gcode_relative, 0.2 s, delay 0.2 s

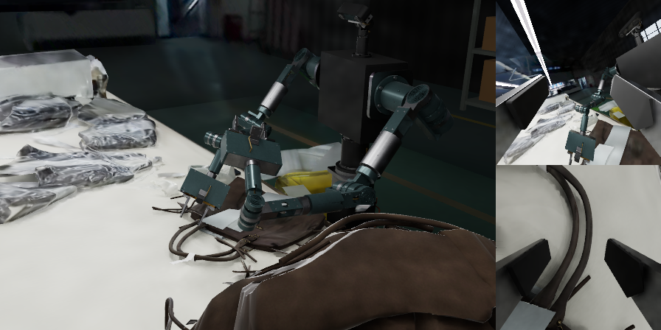R 632 17 83, 55 27 -79, 81 -40 42, 59. L 532 316 481, -26 -87 41, -94 14 -31, 70. Camera 1028 1677 894, -32 -88 -34, -94 34 0

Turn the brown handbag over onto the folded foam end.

T1 G91 G1 X12.2 Y15.0 Z-18.3 A3.3 B-1.1 C3.3 S57.8
T2 G91 G1 X0.0 Y0.0 Z0.0 A0.0 B0.0 C0.0 S69.0
